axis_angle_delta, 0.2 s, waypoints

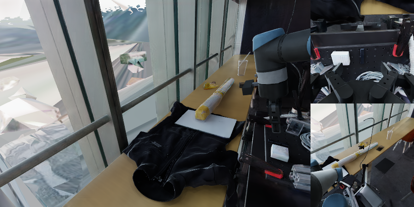R 204 -8 192, -27 -1 -96, 0 -100 1, 85. Camera 265 581 510, 56 -72 -42, -81 -58 -9

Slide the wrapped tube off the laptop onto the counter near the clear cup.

position: 0.3 -0.1 0.4; rotation: 0.72 -0.38 0.58 0.7; gripper: 8.5
